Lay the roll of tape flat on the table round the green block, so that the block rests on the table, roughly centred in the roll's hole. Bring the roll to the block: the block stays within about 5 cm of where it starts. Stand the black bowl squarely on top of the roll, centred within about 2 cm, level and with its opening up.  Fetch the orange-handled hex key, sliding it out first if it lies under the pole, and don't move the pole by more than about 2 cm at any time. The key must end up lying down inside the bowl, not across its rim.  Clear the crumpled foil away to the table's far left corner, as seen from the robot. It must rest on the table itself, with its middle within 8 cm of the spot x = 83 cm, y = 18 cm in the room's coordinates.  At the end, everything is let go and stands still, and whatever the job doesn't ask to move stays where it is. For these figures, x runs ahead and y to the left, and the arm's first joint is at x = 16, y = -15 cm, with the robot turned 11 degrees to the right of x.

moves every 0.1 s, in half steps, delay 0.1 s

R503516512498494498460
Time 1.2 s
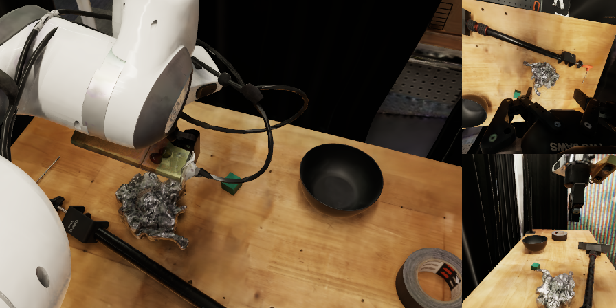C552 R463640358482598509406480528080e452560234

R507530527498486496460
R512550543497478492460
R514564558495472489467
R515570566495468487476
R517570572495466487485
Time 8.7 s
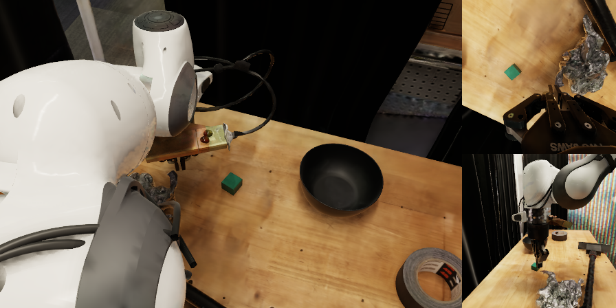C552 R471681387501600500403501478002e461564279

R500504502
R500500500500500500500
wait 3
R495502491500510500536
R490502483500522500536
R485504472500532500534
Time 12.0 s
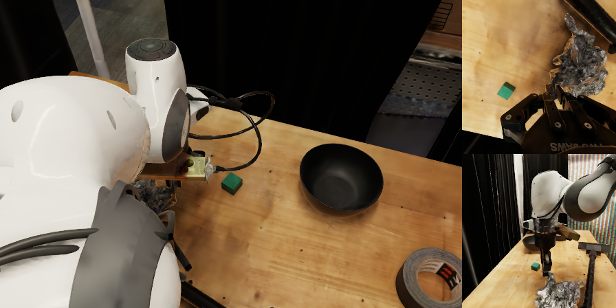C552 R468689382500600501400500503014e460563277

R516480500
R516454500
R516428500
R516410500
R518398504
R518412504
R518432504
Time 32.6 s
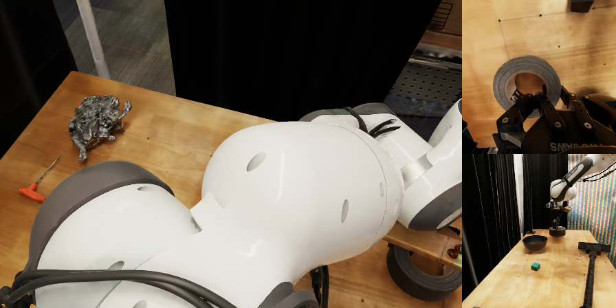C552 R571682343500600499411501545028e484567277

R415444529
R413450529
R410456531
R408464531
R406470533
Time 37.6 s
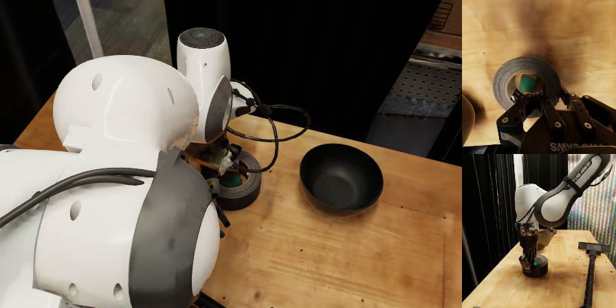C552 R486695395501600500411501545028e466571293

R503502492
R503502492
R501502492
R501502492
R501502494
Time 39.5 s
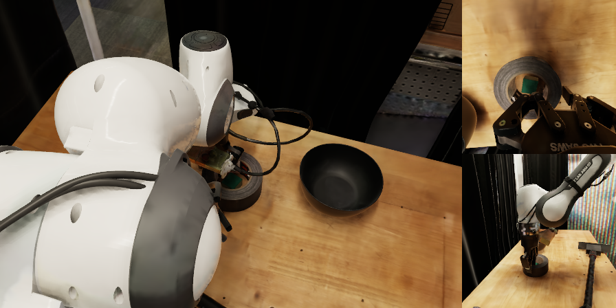C552 R487695394500600500411500545040e467571292

hold
hold
R500478504
R500458502
R522444502498500498500
R544438499496500496500
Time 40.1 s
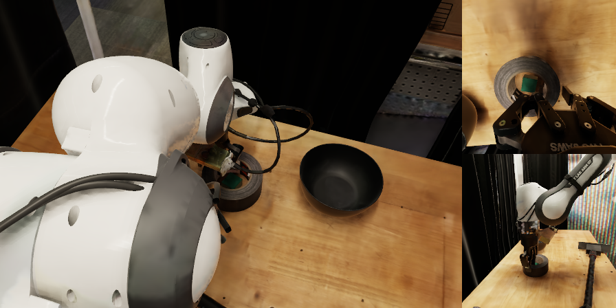C552 R486693395500600500411500545040e467570291

R569448497495500491495
R589462497493500489495
R599476498491500485500
R601484498491500485500
R600488502491498485500
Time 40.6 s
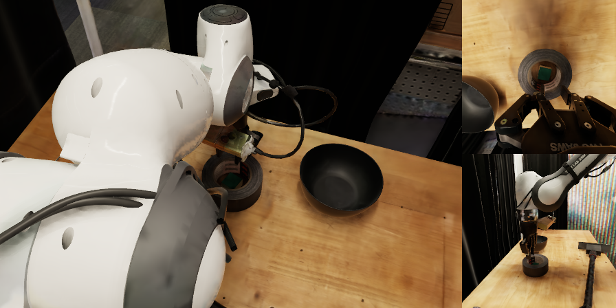C552 R498684394503600499411503546034e468569288

R600490504491498485500
R602492507491498485500
R602494509490500485500
R602496509490500485500
R595496510490500485500
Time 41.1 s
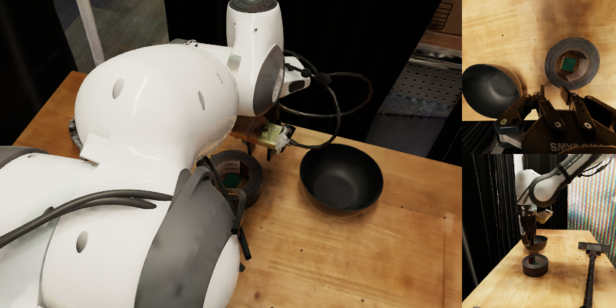C552 R514680393509599496412510546034e471570289

R577500510491498487500
R569504509491498487500
R561506508493498487500
R555506508493498489500
R552506507493500489500
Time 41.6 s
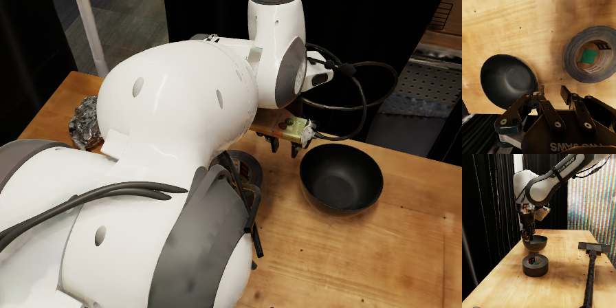C552 R525678393514599493412516545034e473572292

R546506507493500491500
R540512506493500491500
R536516506495498491500
R536520506495498493500
R536522506497498494500
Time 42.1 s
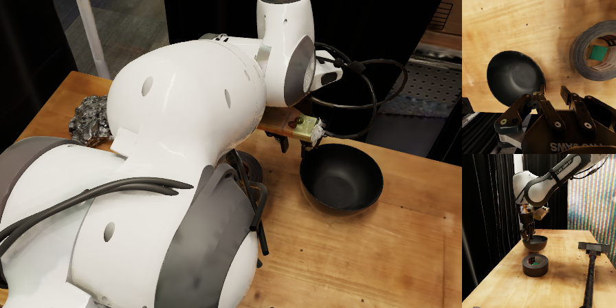C552 R529679393516598492413518545034e474573293

R533518507497498494500
R527516509497498494500
R523512510499498494500
R521510512499500494500
R519508512499500494500
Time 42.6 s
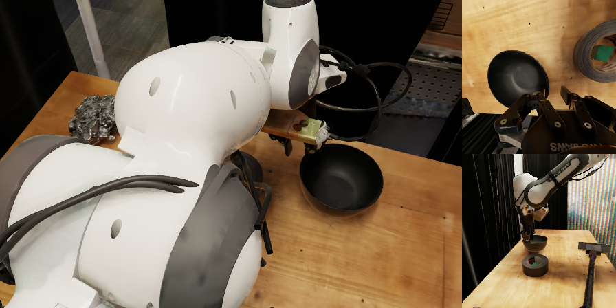C552 R531680392516598491412518545034e475574294

R519508512499500494500
R517510510499500494500
R511508507
R505504507
R502500504
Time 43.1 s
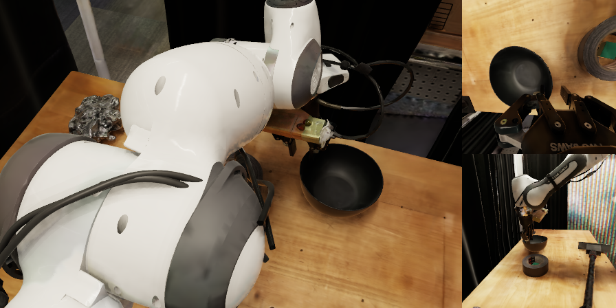C552 R534681393518598490412520544034e476575296

R498498504
R498498500
R498498498
hold
R498498496
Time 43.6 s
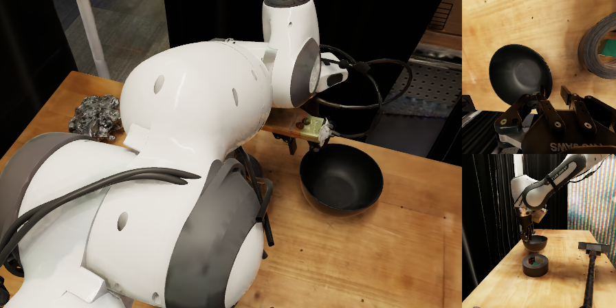C552 R534681394518598490413521544034e476575296

R498500496
R498500496
R496500496
R496500496
R501516492
R505534488
R507548487
R509558487
R509550491
R507540495
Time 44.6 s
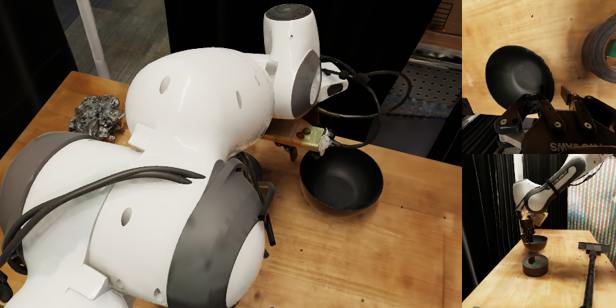C552 R535687392519598490413521545034e476576297

R506526497
R504514498
R504508498500500500466
R502506496500500500466
R502506496500500500468
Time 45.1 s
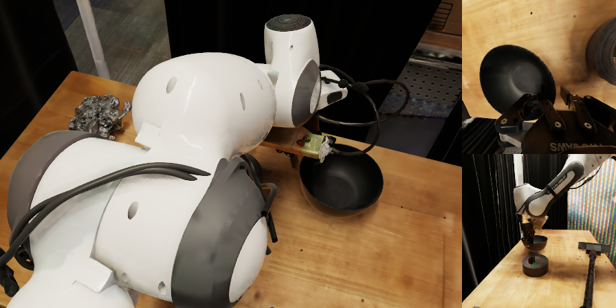C552 R535690392519598490413521544028e477577298

R502506496500500500477
R502504498500500500486
R502502500500500500495
R500502500500500502495
R500502500500500502495
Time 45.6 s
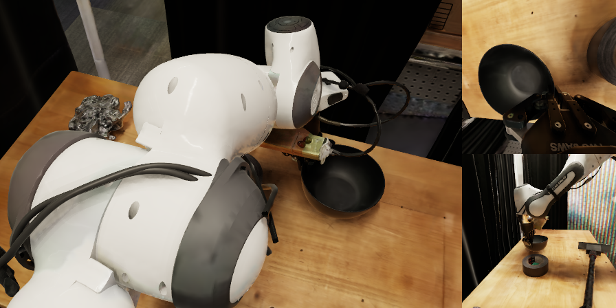C552 R536691392519598490413521544005e477577298

hold
hold
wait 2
R498486500
R498472500
R498456500
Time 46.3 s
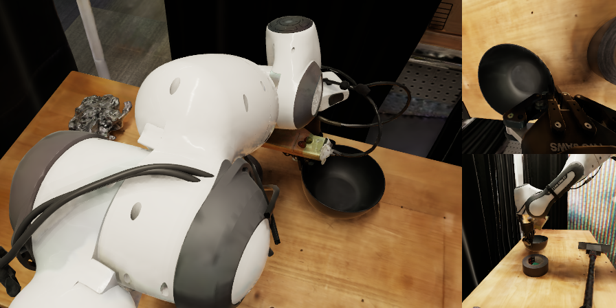C552 R536691392519598491413521545005e477577298

R496442500
R494444499
R492452499
R492464499
R492474499
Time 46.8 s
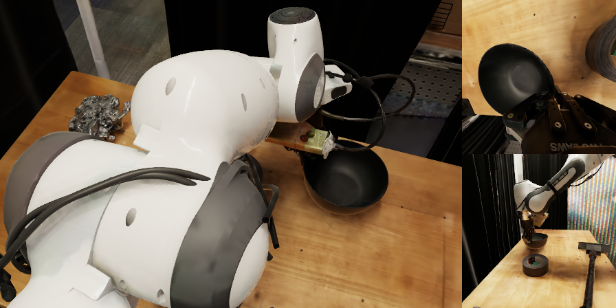C552 R536686392519598491413521545005e477576297

R494480499
R496488500
R496494500
hold
R498502502
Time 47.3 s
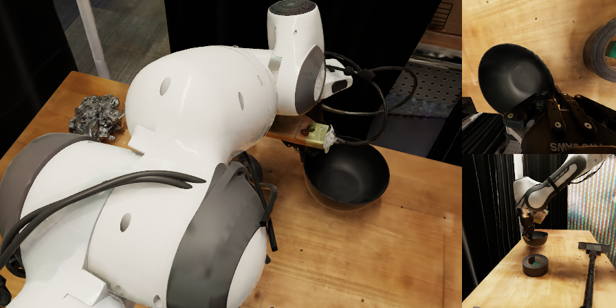C552 R536683392519598490413521544005e476575296

hold
hold
hold
hold
R479494504
R459484506
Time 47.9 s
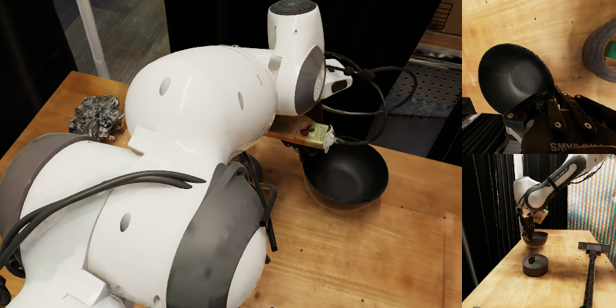C552 R535683392518598490413520544005e476575296

R435472507
R419462508
R409458505
R407458500
R406464496
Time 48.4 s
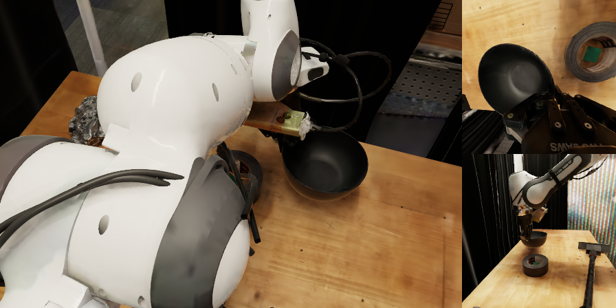C552 R523678395518598490412520542005e472573294

R408470495
R408476493
R408482493
R408488493500504496496
R408494493500504496496
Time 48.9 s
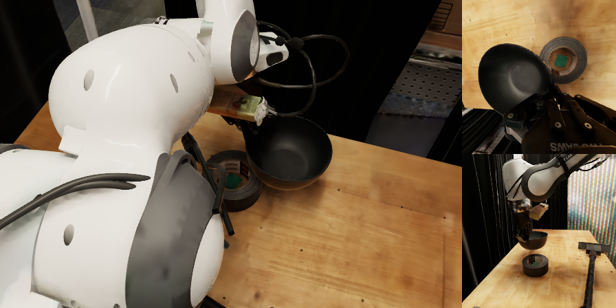C552 R505673398517598490412519542005e467571292

R408500495500504496496
R414504493501504494496
R441504492501506494496
R453506491501506494496
R465508490501504494496
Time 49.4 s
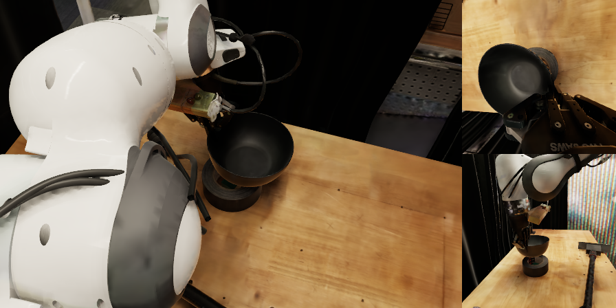C552 R488673399516598490411519543005e463570291

R469508491501504494496
R473508491501504494496
R481514490501504494496
R489518491501504494496
R495520491501504494496
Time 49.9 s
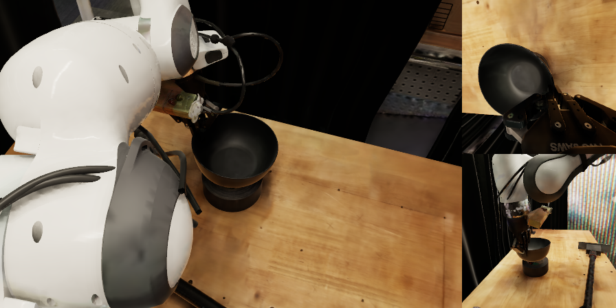C552 R481674399516598490412519543005e461570291

R497522494503504494496
R500524496503504494496
R502528500503502494496
R504526502505502492496
R506522505505502492496
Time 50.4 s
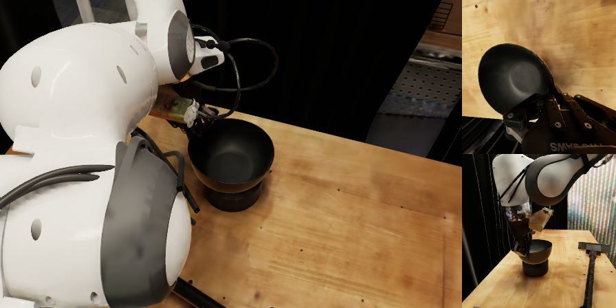C552 R479676398516598488412519543005e461570292

R506518505505502492496
R506514505505502494496
R508512505505502494496
R508512505505502494496
R506510505505502494496
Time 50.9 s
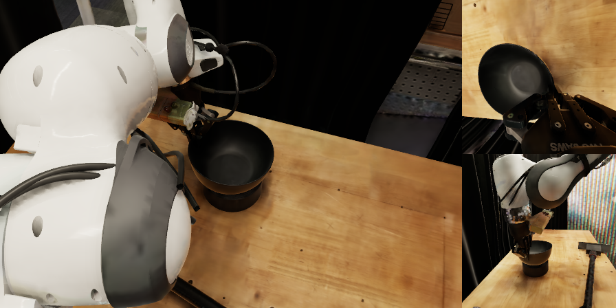C552 R479677398517598489412520543005e461570292

R504508502
R502504500
hold
hold
hold
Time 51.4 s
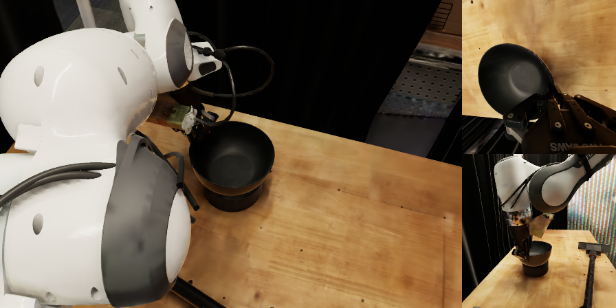C552 R480679398519598490413521544005e461570292

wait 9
R498498500500500500524
R498498500500500500524
R500500500500500500522
R500500500500500500514
R500502498498500500505
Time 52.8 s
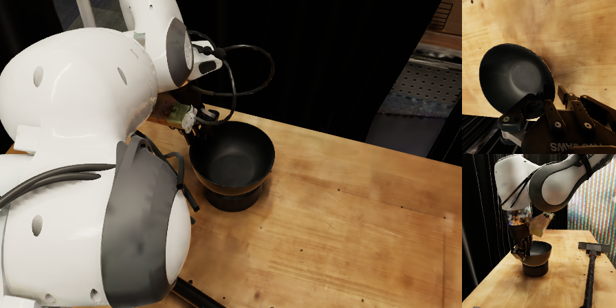C552 R480678399519598491413521544026e461570292

hold
hold
hold
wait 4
R496480502
R491458505
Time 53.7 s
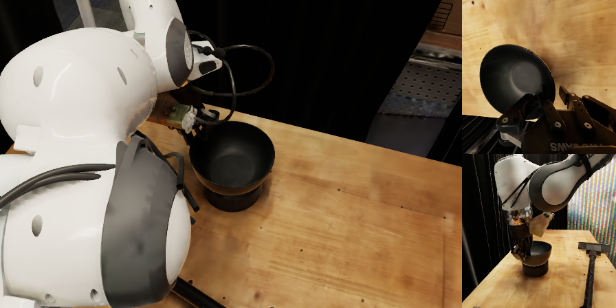C552 R480678398519598490413522544028e461570291

R473434505
R457416506
R446430500508484501506
R440454494512470501506
R435482485514456503505
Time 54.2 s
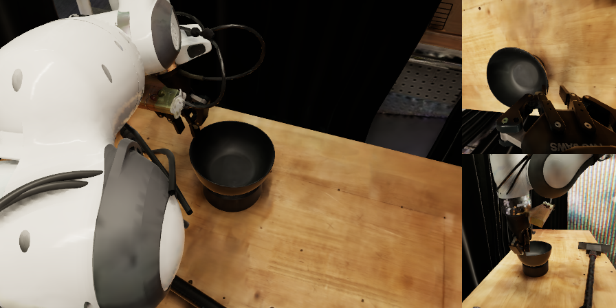C552 R475669399520598492411521541032e460568288

R434500477516448504500
R429512471518446504500
R425514466518446504500
R421514464520444504500
R419512464519444506500
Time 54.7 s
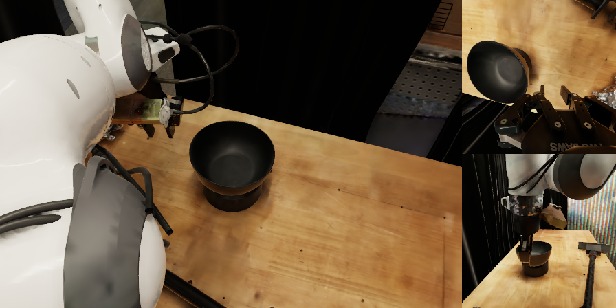C552 R461670397518598505403517515034e457564280

R419510464519444508500
R419508464517446510500
R417508465517446512500
R415506465517448514500
R415508467517448514500
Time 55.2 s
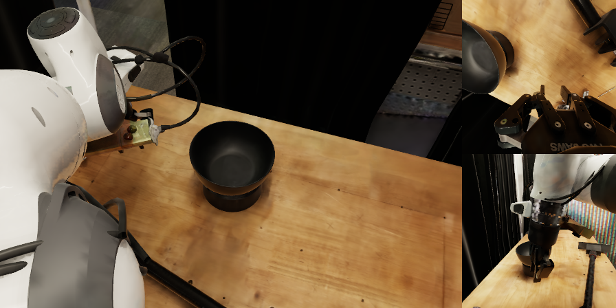C552 R446673392510598518403514482034e455561272

R417506467516448516500
R417506469516448516500
R419506469514448516500
R420504472514448516500
R420504474514448516500
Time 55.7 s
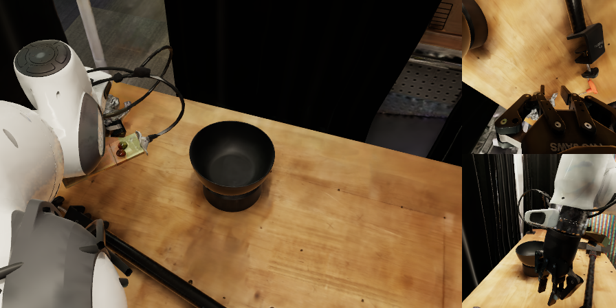C552 R430677387494597525413507451034e453560268

R420504476514450516500
R422504476514450516500
R424506478512450517500
R425508482512450517500
R431514487510452517500
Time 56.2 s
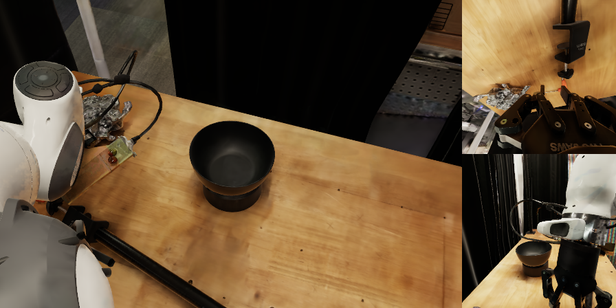C552 R414680381476594524433502426034e452560268

R433522491508452517500
R436532497507462515500
R441534508505472511500
R454526515503484508500
R462526520503492506500
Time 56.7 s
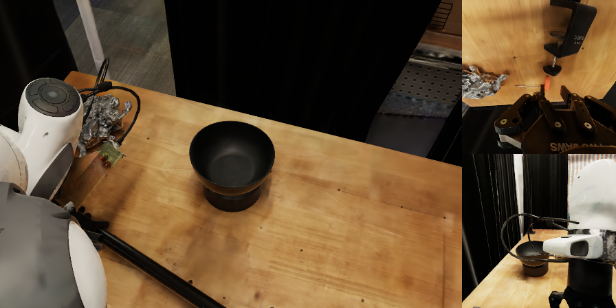C552 R403685376463591518454500411034e450561271

R469526525504498504500
R473524527506500505500
R477524530506502503500
R483516528506502503500
R487514529506504503500
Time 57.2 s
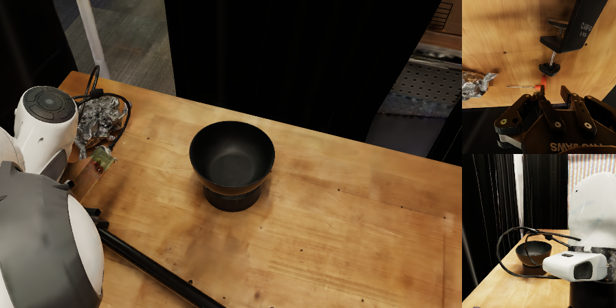C552 R398690376461591516457498410034e448563276

R489512529508504503500
R489512529508504503500
R489514529508502503500
R489516529506502501500
R493510527506504501500
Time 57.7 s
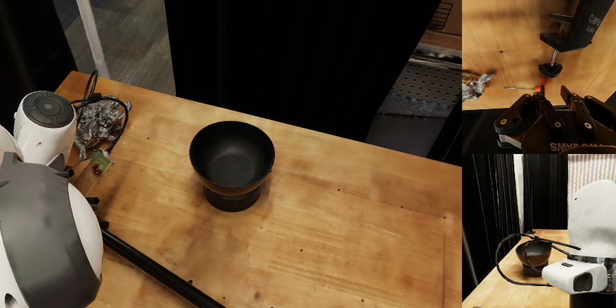C552 R396693377461591516458498409034e448564279

R495506528506504501500
R497500526508504501500
R498498524508504501500
R498496524508504501500
R498498522506504503500
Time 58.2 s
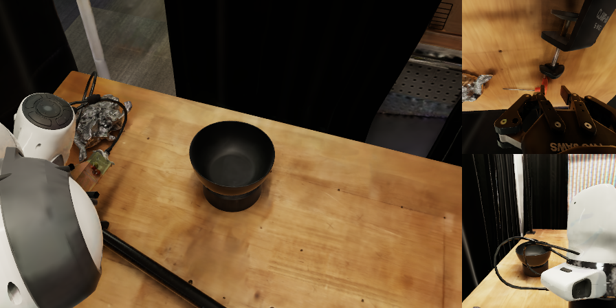C552 R395694378461591516457498410034e447565281

R498498518
R501500514
R503502510
R504502504
hold
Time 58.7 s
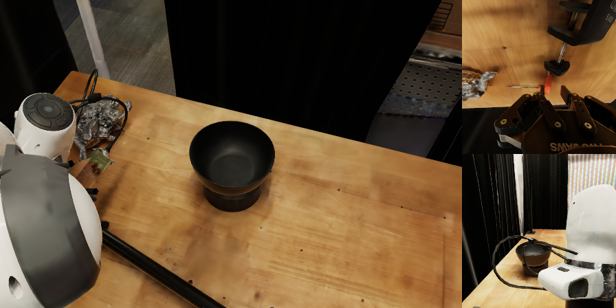C552 R395694380460590519456500410034e447565282

hold
hold
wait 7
R496510504500502500500
R491524507500504500500
R487534509
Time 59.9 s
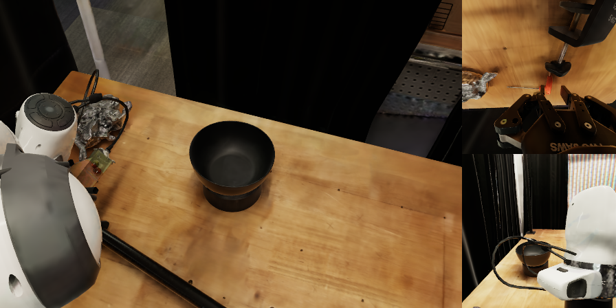C552 R395695380460590519456500410034e447566282

R483540512
R483538512
R485530512
R487520511
R489512511
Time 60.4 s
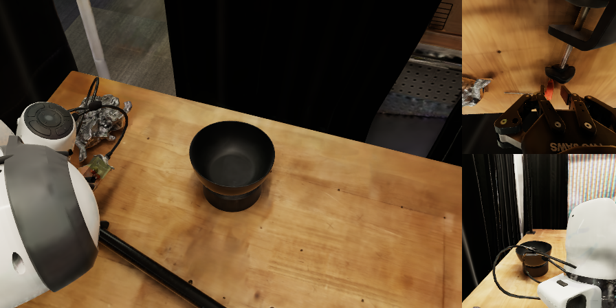C552 R394700381461590519455499411034e445568286

R491506509502500500466
R491504507502500500466
R491504505502500500469
R492504503500500500478
R494504503500500500486
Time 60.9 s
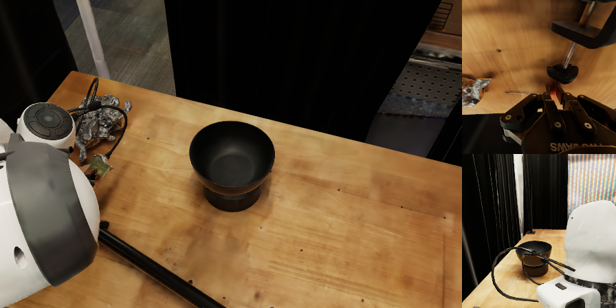C552 R393701382461590520455500411014e445568287

R496504502500500500486
R500504502500500500487
R502504500
R504504500
R504504498
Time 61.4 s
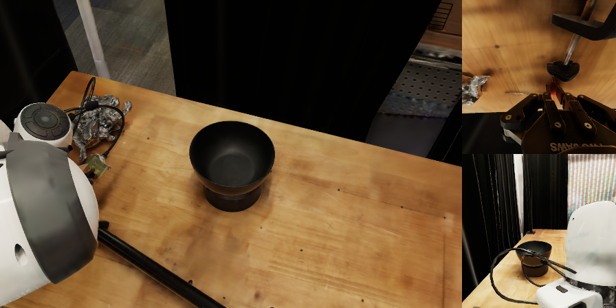C552 R392701382461590520455500411014e445569288

R504504498
R504486498
R504468498
R504440498
R502412498
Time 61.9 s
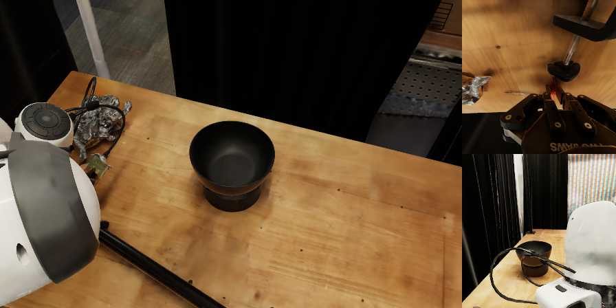C552 R392700383461590520455501411014e445568287

R501398492
R503396488
R506422483
R508448481
R508472479
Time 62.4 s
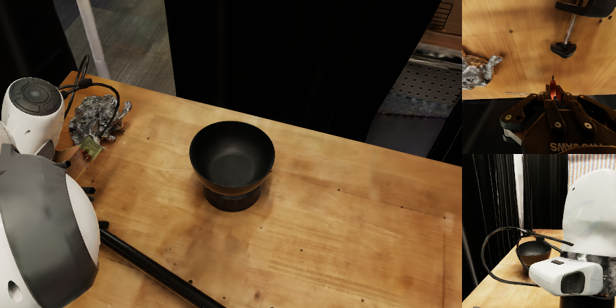C552 R391688385460589522455501411014e447565281

R510484477
R510486477
R510486477
R508486481
R504486484
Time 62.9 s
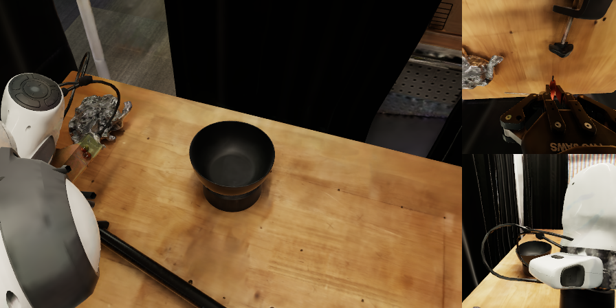C552 R392686384461590520455500411014e447564279

R501490488
R499494492
hold
hold
R500504504
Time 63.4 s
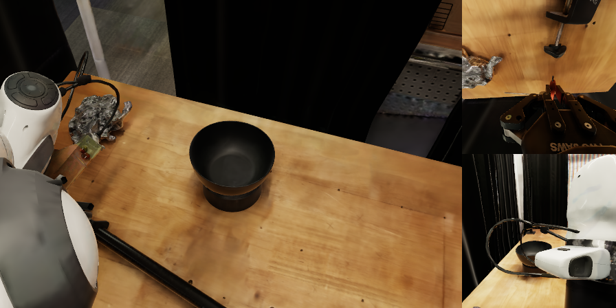C552 R393684381461590520455500411014e448563276

R499504506
R497504506
R497504506
R497504506
R497504506
R497504506
R497502506
R497502506
R497500506
R497498508
R497498508
R497498506
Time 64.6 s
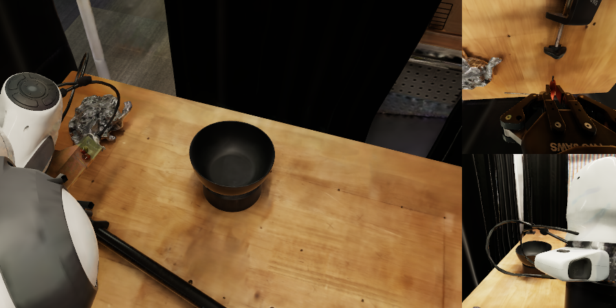C552 R393685382461590520455500411014e447563277

hold
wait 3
R520494500500504498490
R538490500500506498490
R564480501498512498490
R585472497498514496490
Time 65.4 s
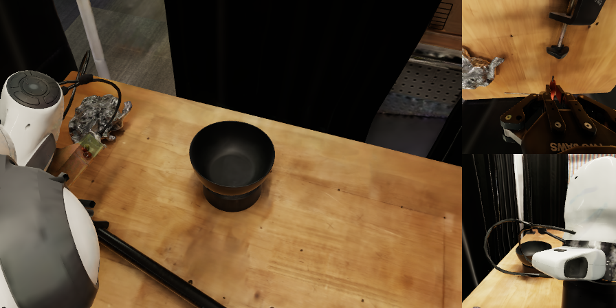C552 R394685383462590520454500411014e448563277

R598466490496516496490
R601464480494516495490
R601462472494516497490
R600462470494516497490
R598464468492516497490
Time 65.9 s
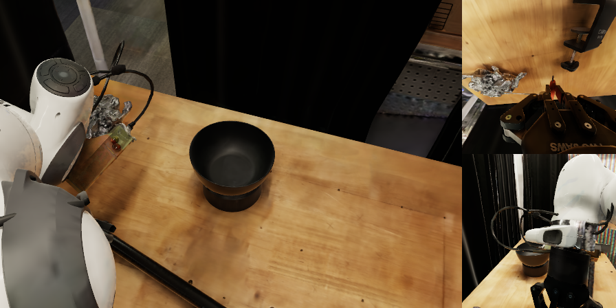C552 R411680387466591524446502416014e451562273

R596464468492516497490
R596466468492516497490
R594466469494516497490
R594468469494516497490
R592468469492516497490
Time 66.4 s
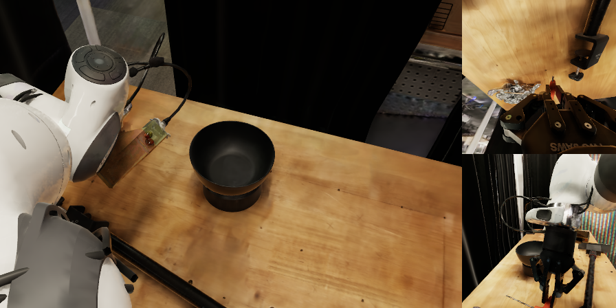C552 R428675387471592525438502421014e455560267

R592468469492516497490
R592466469492516497490
R591466471494516499490
R589466473494516499490
R589466475494516499490
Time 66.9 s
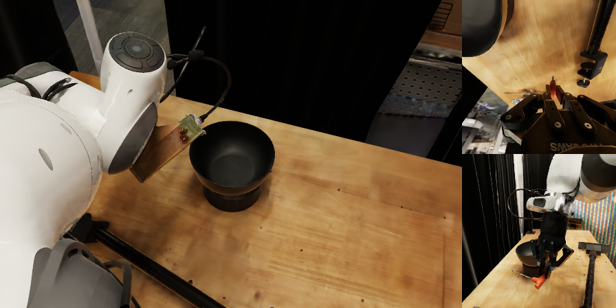C552 R446670386476594525431502427014e457559263

R587468477492516497490
R586468481492518499490
R584468485492518499490
R586468487494516499490
R586470487494514499490
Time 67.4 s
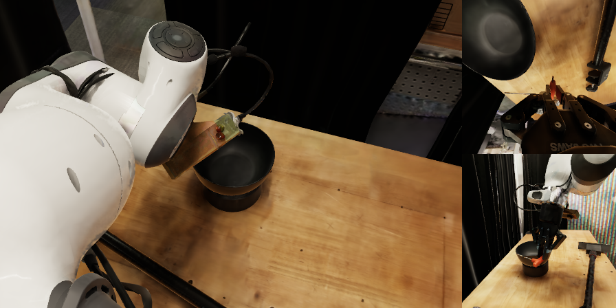C552 R463666385480595525424502435014e459559260

R588474487494514499490
R588478487492516499490
R584488489492516499490
R581500490492518501490
R561524492492512501490
